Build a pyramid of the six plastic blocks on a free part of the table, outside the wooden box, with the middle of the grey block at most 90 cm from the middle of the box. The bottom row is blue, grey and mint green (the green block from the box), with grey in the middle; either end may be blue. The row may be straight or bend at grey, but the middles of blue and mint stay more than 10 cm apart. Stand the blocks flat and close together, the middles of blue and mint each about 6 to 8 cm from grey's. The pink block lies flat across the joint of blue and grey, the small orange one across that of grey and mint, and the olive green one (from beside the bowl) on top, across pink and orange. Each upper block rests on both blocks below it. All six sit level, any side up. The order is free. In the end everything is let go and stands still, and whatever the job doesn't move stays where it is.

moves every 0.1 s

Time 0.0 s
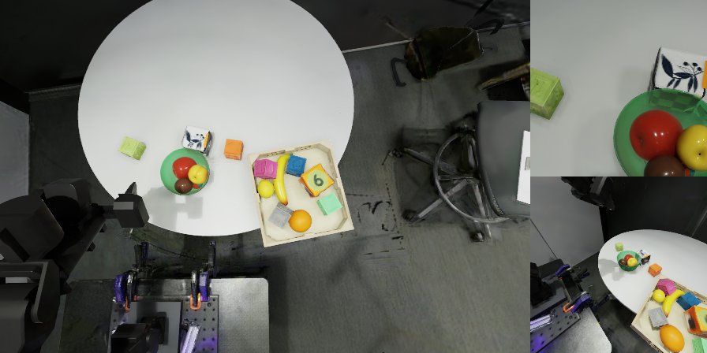C577 R422631276497567574600501503087

R514506499499503501500
R528511498498506501500
R547519496496510503495
R556522496496511503495
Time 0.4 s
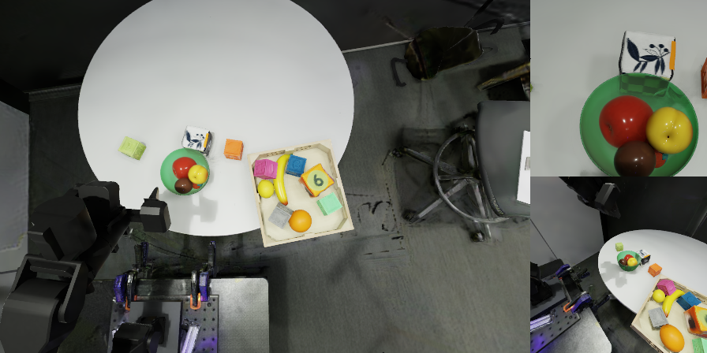C577 R436636275503570572600504492081

R563525496495513503492
R563525496495513503500
R564526495495513504494
R564526495496513504500
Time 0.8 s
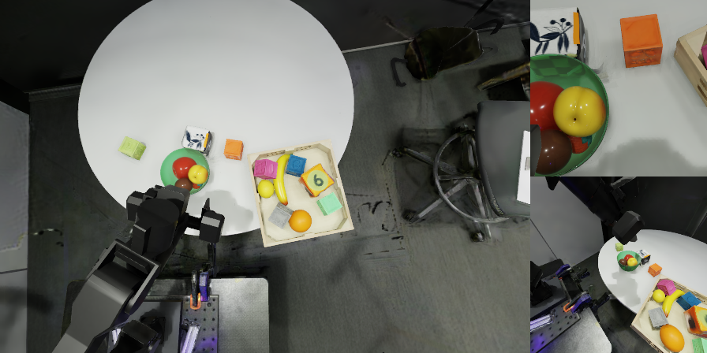C577 R462647273512575565596508473075

R564526495496513503494
R564526495495514503500
R564526495496514504500
R564526495497513505500
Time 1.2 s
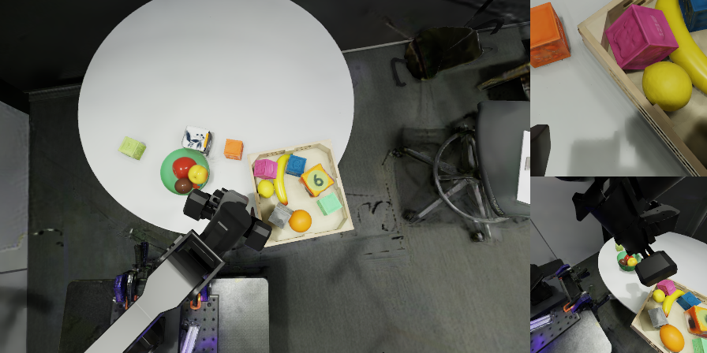C577 R487658270520580557588511454068

R563528496498513505500
R563528495499514506500
R562529496499513506500
R562530496499513506500
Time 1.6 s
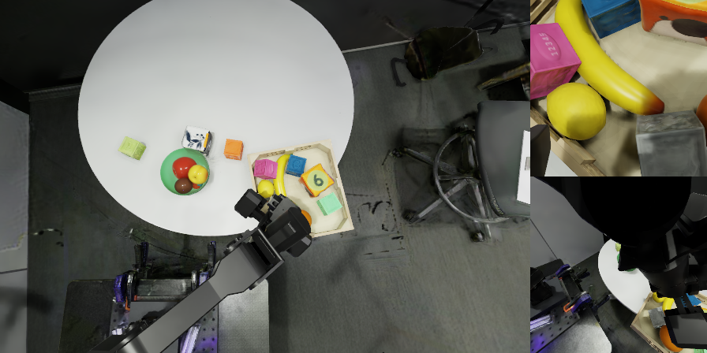C577 R512670268523583551577516438068

R563530495499513505500
R563529495499514505500
R560527496498513505500
R556526496498512505500
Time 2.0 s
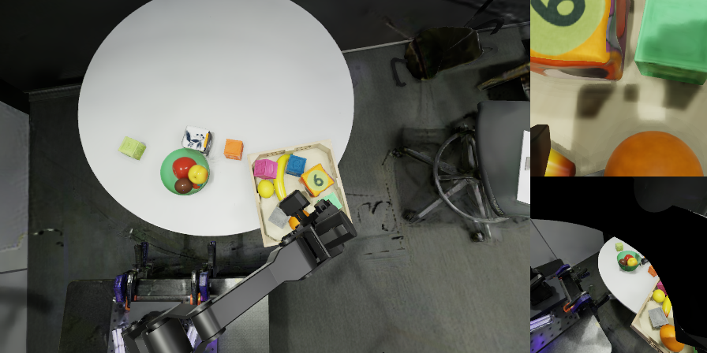C577 R537683266526586544563519425068

R544521496499509504500
R532515498500507503500
R516507499500504502500
R505502500
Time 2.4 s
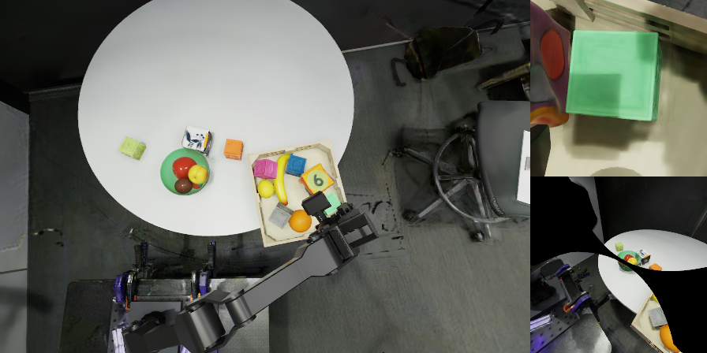C577 R547688265526587541555521419068

hold
hold
R503510509
R505521519
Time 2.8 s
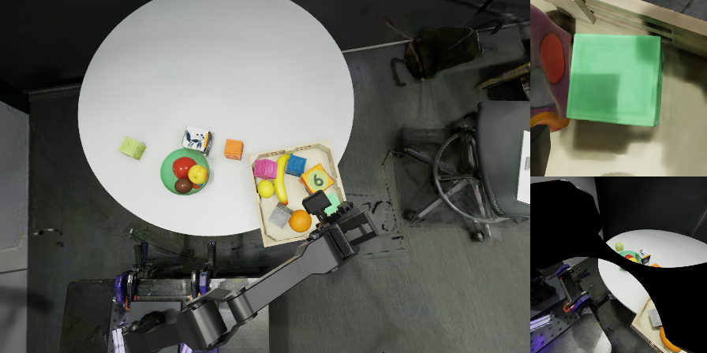C577 R548691267526587541555521419068

R508530524
R509534526
R507530518
R504526509
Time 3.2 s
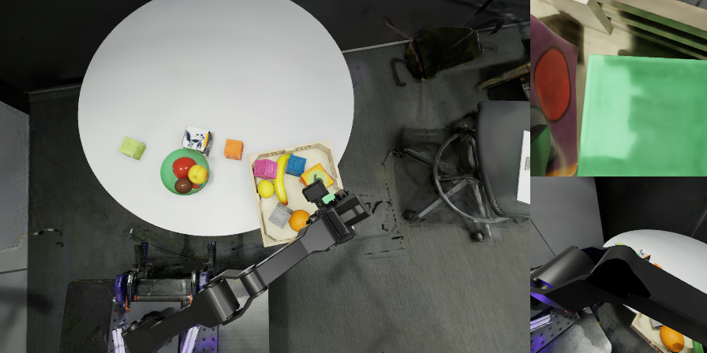C577 R550704276526588540555521419068

R503520504
R502517502
R501509502500500499460
R501503501501500499460
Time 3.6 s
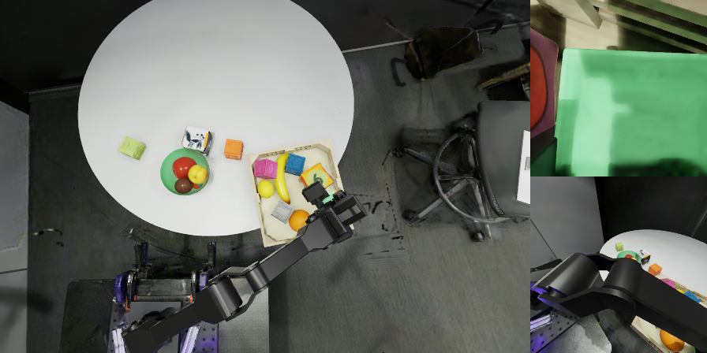C577 R551709276527587541556521419052

R501500500500500500460
R500500499500500500460
R500500499500500500460
R500500499500500500460
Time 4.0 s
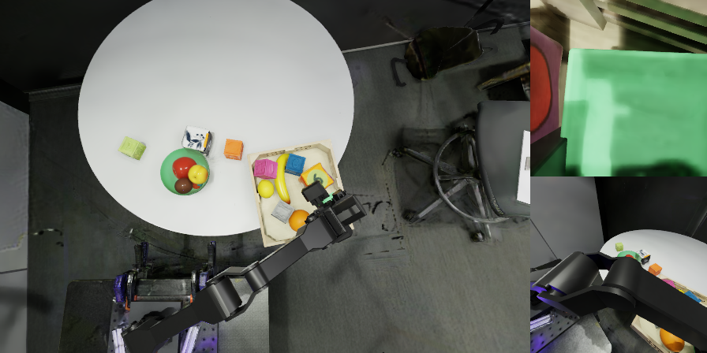C577 R551709277527587541556521420049

hold
hold
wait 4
R501497499
R502493498
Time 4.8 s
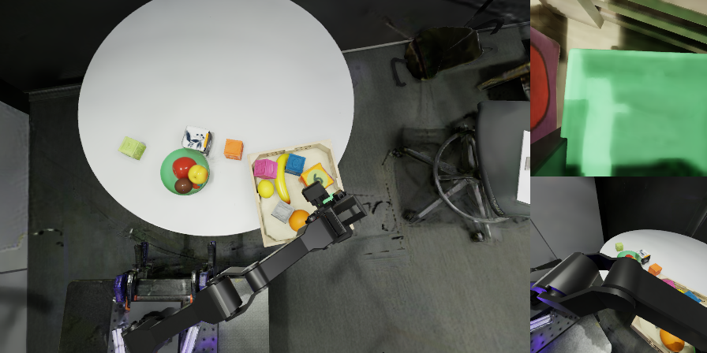C577 R551709276527588540555521419048

R501482499
R500474499
R500461500503500498490
R500453501505500496490
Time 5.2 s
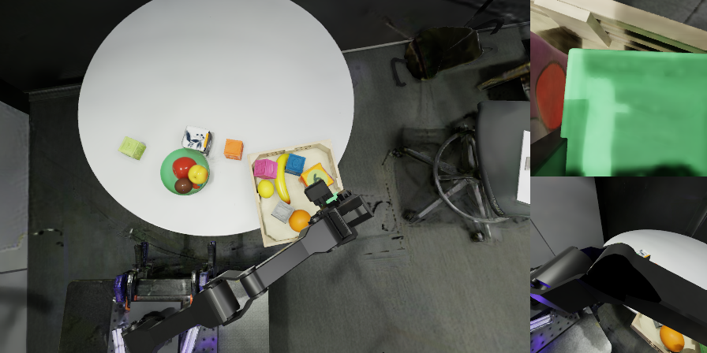C577 R551698276528586542555521420048

R485450500506499494490
R472450499506497493490
R451472498501488498490
R438489497497480501490
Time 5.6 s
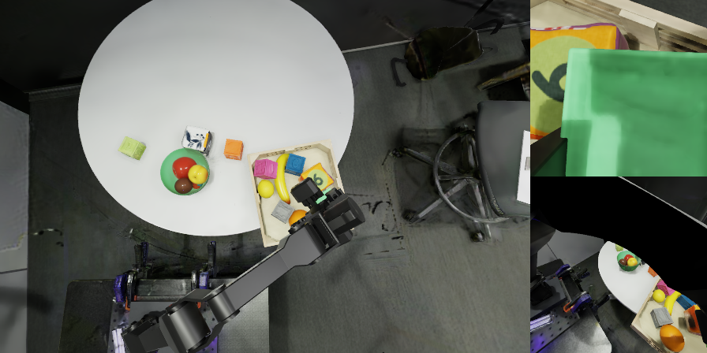C577 R538682275528583549564522426048

R433504495495478502490
R433508496495480502490
R433510496496482502490
R433510497496482502490
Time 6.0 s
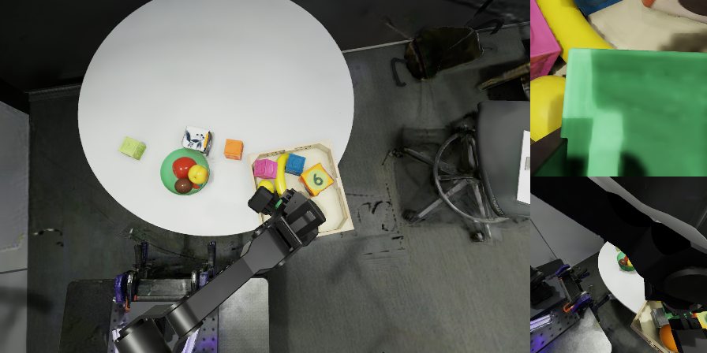C577 R511685273511587548581521445048

R434511497497482501490
R434512497498482501490
R434514496500482501490
R435514496501483500490
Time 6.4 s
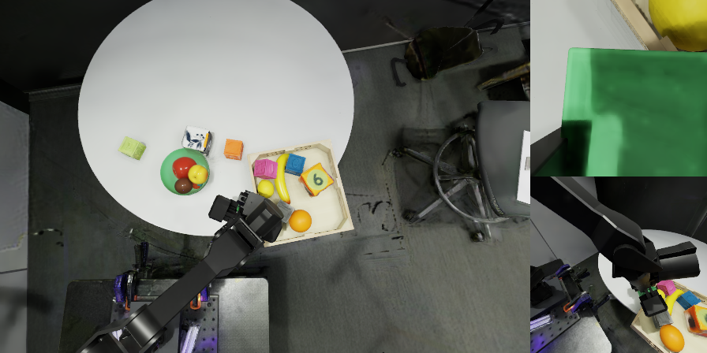C577 R484689270497588547592521467048

R435516496501483500490
R435517497501482500490
R435517497501482500490
R435516497501483499490
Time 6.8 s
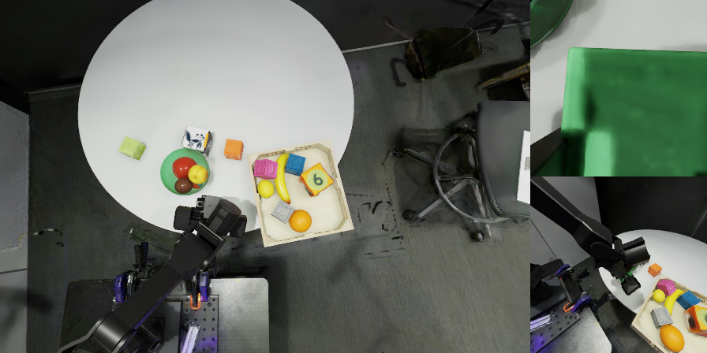C577 R458696268485587546597521490048

R447520498500486500490
R460525498501489500490
R481525500501495500490
R494523500
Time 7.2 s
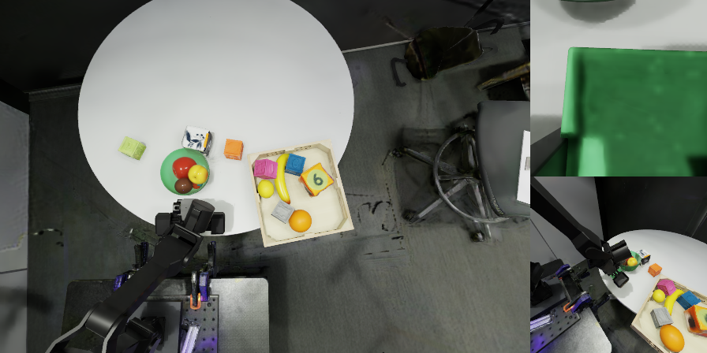C577 R444705267480587545598521503048

R501517502
R500515501
R500508501
R500502501
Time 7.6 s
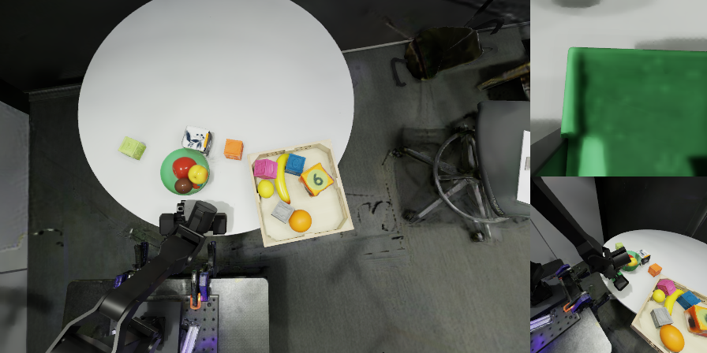C577 R444710267480587545598521502048

hold
hold
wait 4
R500500500500500500529
R500500500500500500529
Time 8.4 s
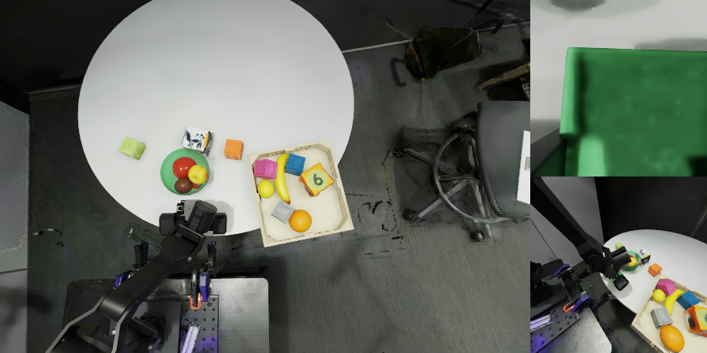C577 R445710268480587545598521503059

R500500500500500500528
R500500500500500500507
hold
hold
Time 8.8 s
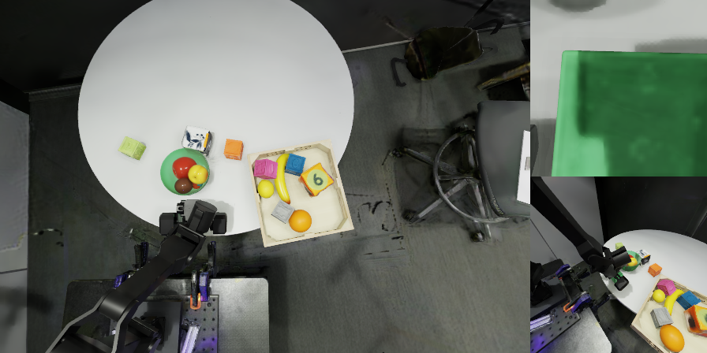C577 R445710268480587545598521503077

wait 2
R501485500
R503470499
R513467499497509502500
R522472498494518505500
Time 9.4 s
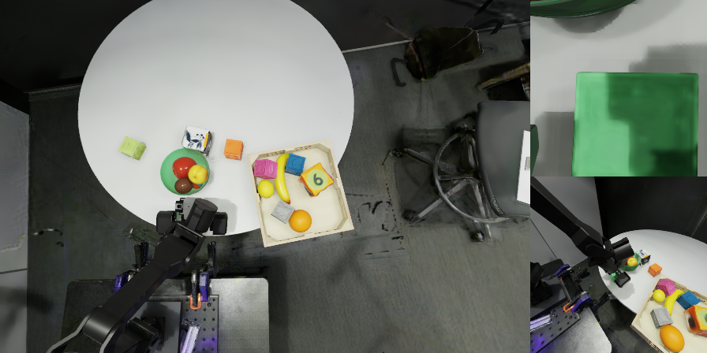C577 R448700268482588544597523495077

R532479499492528507500
R538485498490533508500
R541488498490535509500
R542489498490535509500
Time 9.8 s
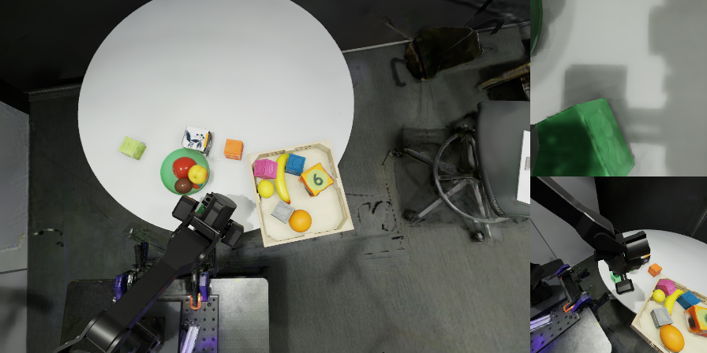C577 R463693268491592538582528450077

R542489499490535509500
R543489498489535509500
R542490498491535508500
R542491498491536507500
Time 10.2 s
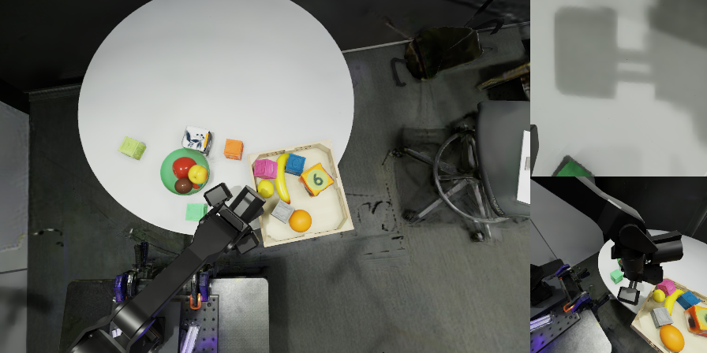C577 R480689267498596527544525414077

R543492499492536505500
R543493498493537504500
R543494498493537504500
R543494498493537504500
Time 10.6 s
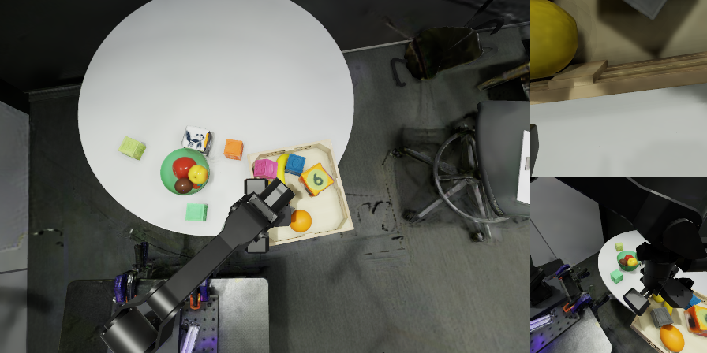C577 R498687267504599515495515401077

R542494498493536504500
R541494498493535504500
R533496499494529503500
R525496499496522502500
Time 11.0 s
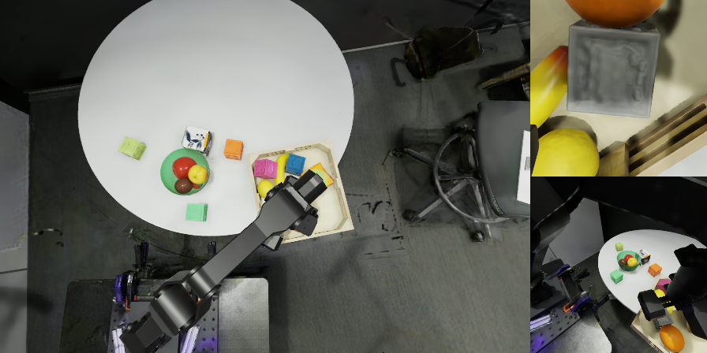C577 R513685266504600503452505413077

R512498500498511501500
R504500500499504501500
hold
hold
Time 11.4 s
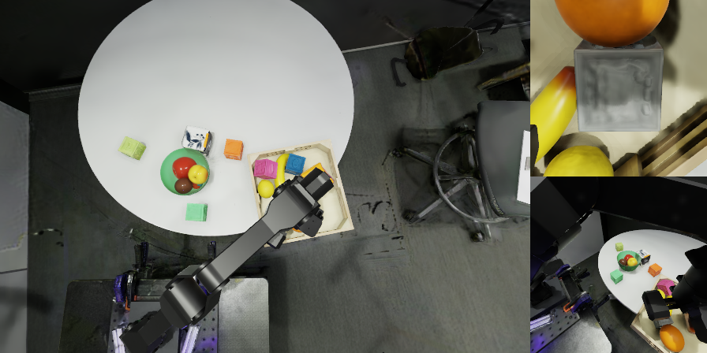C577 R515685266503600501446503416077

hold
hold
R499514503
R500527506499499502500
R500539508499499503500
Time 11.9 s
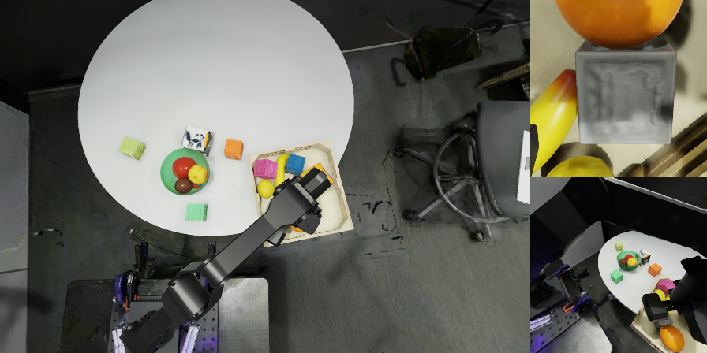C577 R515692268502600500447501415077

R501542509499499503500
R501536506
R501528503
R501520502
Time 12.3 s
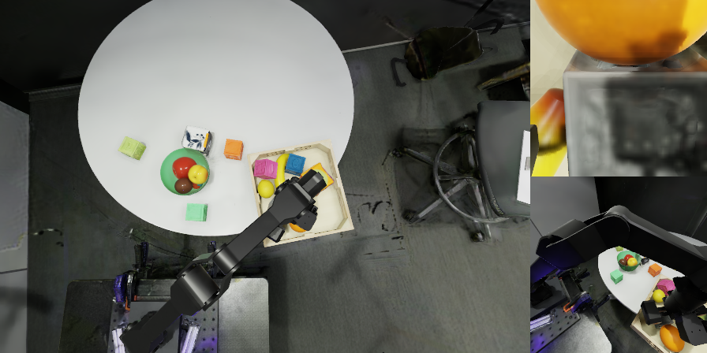C577 R515706269500600499447500415077

R501517500
R500509500500501500460
R499503500500500501460
R500501500500500500460
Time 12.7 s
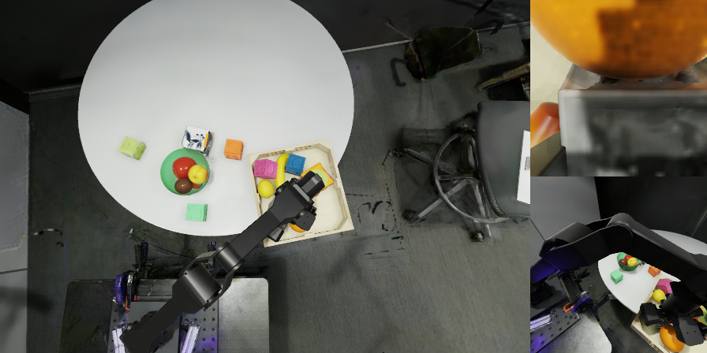C577 R515709269500600499447499415044

R500500500500500500460
R500500500500500500460
R501499500500500500460
R500500500500500500460
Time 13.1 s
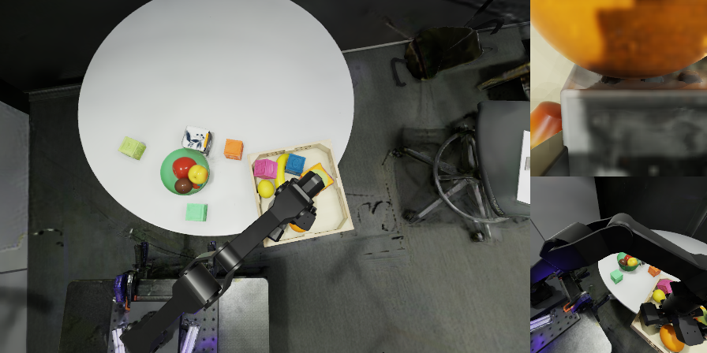C577 R515709269500600499447499415043

hold
hold
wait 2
R498497502
R496495504
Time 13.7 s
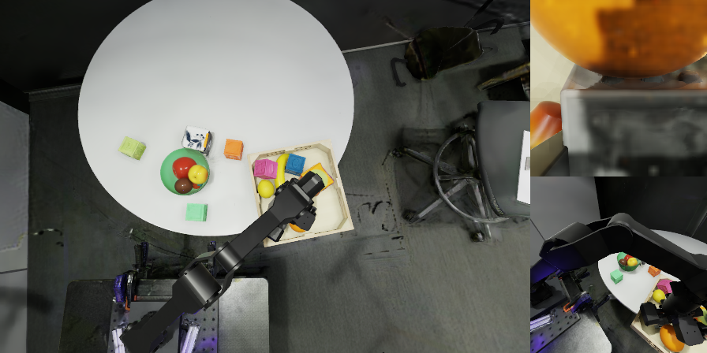C577 R514709269500600499447499415043

R497488503
R498481501
R499471500
R500464500502500498490
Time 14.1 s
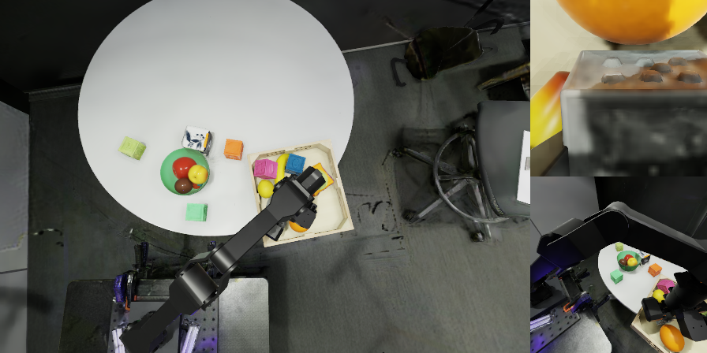C577 R514700270500600500447500415043

R485461499502496497490
R471463497502493498490
R453483497499487500490
R442502497497482502490
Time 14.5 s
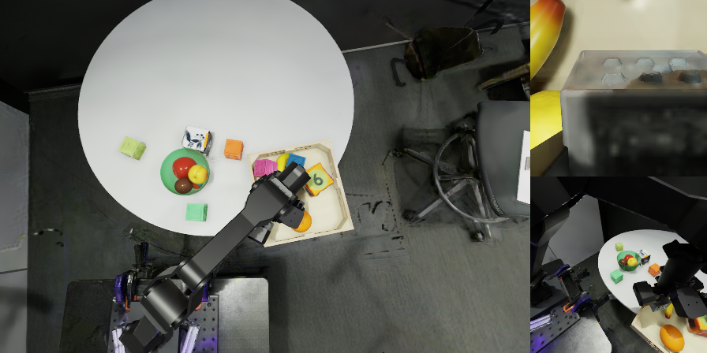C577 R500689269502600501458502409043

R437516497497481502490
R438519497498481501490
R441519497500482500490
R441521498500482500490
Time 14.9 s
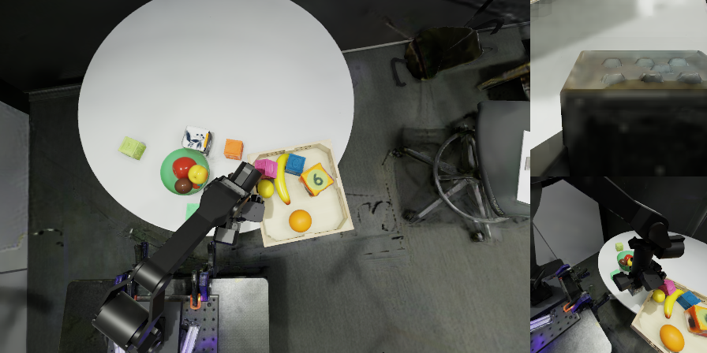C577 R476696268500600499483499401043

R453525499500487500490
R466528500500492500490
R483525500500497500490
R493521501
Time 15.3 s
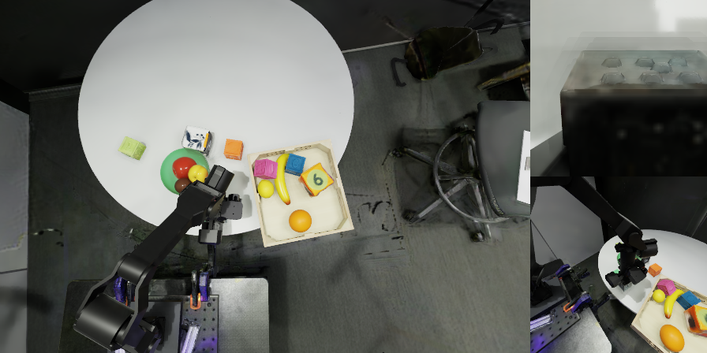C577 R464705268500600499494499400043

R498517501
R499515500
R500508500
R501502500
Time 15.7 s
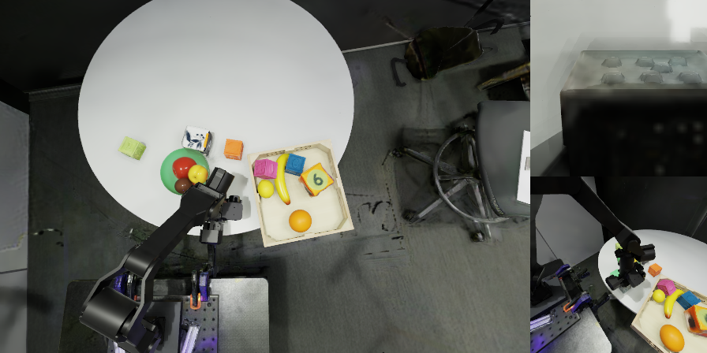C577 R463710268500600499494499400043

hold
hold
R499500500500500500527
R500500500500500500527
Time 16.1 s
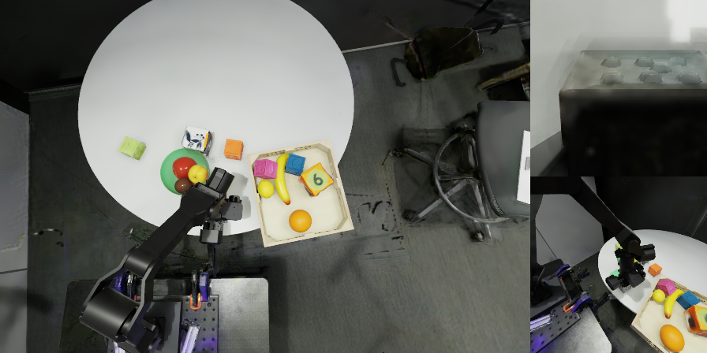C577 R463710268500600499494499400054

R500501500500500500525
R500500500500500500505
hold
hold
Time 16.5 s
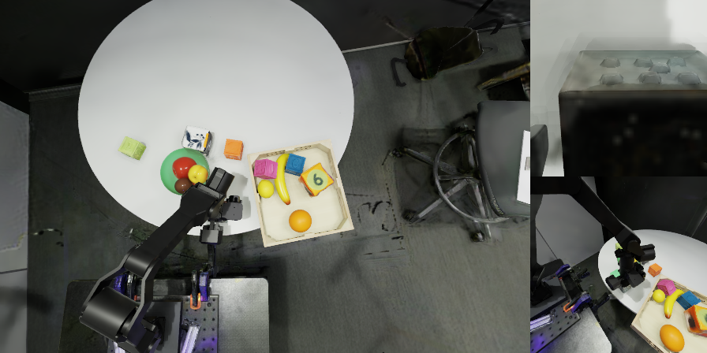C577 R463710268500600499494499400070

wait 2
R500487500
R500474500
R511461507502500497500
R521456513503501494500
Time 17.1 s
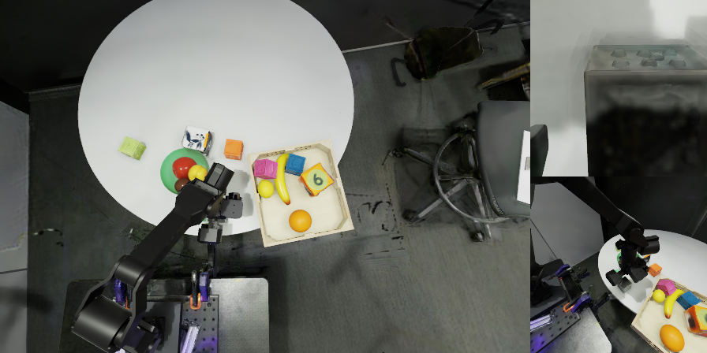C577 R466699270502600501493501400070

R537465524505502488507
R547477531507502484507
R552485535508502482508
R553487535508503482500
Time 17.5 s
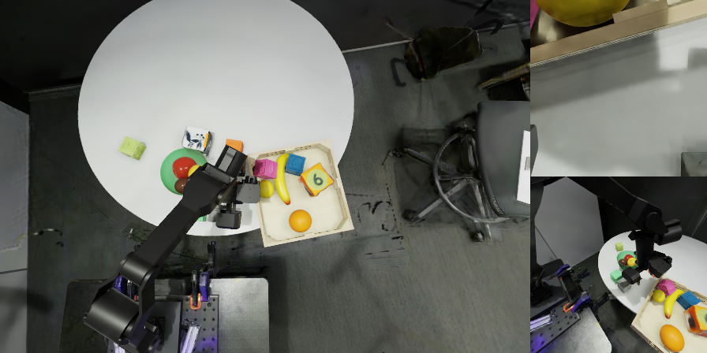C577 R484691282524597510492512401079

R553490535507504483500
R554492536506505483500
R550494533506505484500
R547495531506505484500
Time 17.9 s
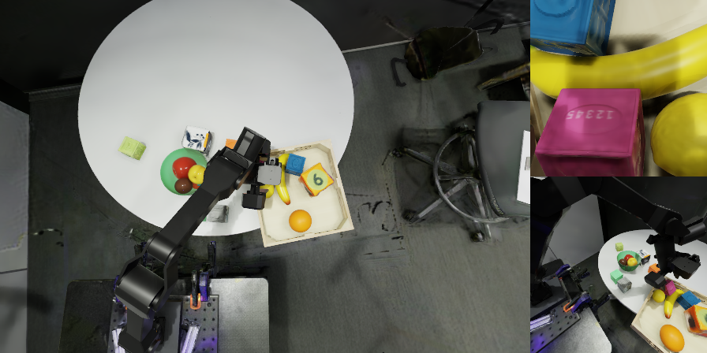C577 R505689296546588515491522403080

R535497523505504488500
R526498517503503491500
R513498509501502496500
R504500503
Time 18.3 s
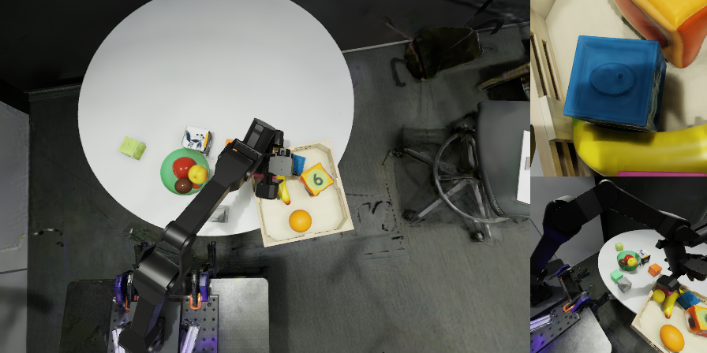C577 R514688302555582517490526404080

hold
hold
hold
R510510506501499500500
R521518512503499500500
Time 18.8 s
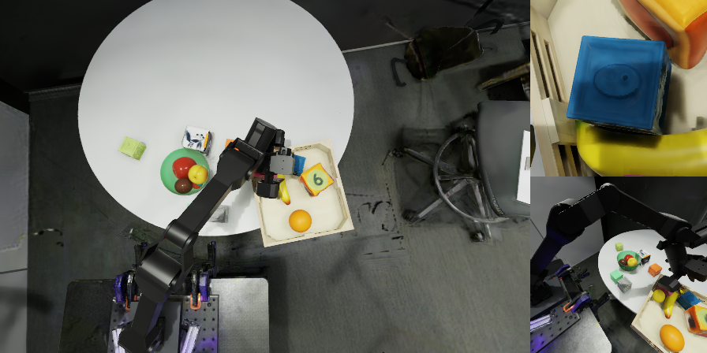C577 R516691303555582518490527404080

R530527516504500500500
R533530517504500499500
R522529512502500501500
R510527506
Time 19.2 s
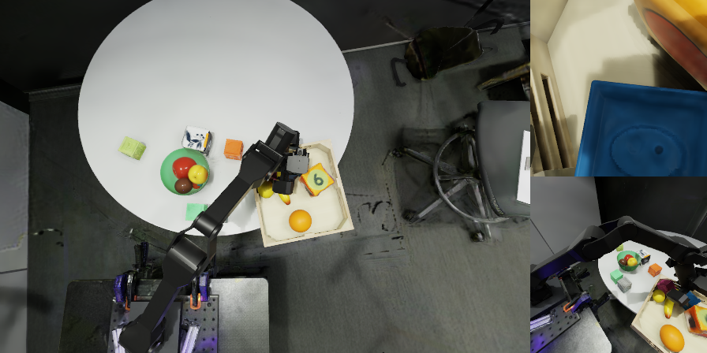C577 R526703308555581520490531405080

R503522503
R501519501
R500511500500500501460
R500503500501500500460
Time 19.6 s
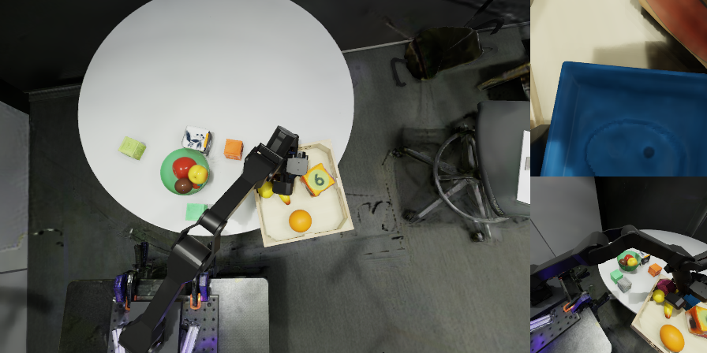C577 R526709308554582521490531405059

R500499501501499500460
R499501500500499500460
R500500500500500500460
R500500500500500500460
